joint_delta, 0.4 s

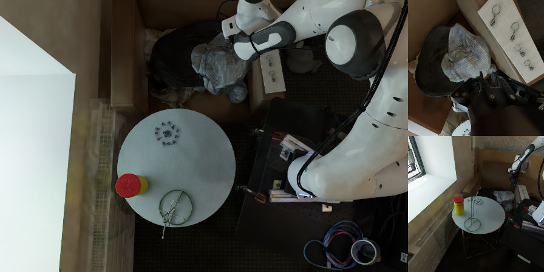R joints -68 40 17 -117 -25 153 -105, 372 -442 -5, -2 0 -100, -95 32 2, 31. Camera 370 111 1011, 4 -15 -99, -96 -29 0

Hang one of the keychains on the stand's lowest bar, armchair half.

R446538494587544459473500
